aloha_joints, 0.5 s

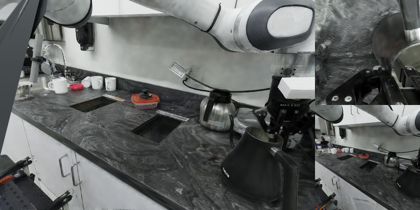R joints -34 44 -24 -67 16 115 -79, 502 -597 139, 5 -10 -99, -36 93 -11, 18. Camera 46 -507 348, 80 48 -36, 53 -84 7
[-0.599, 0.775, -0.410, -1.171, 0.285, 2.008, -1.385, 0.21]

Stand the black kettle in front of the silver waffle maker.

[-0.591, 0.737, -0.424, -1.149, 0.264, 1.953, -1.375, 0.99]
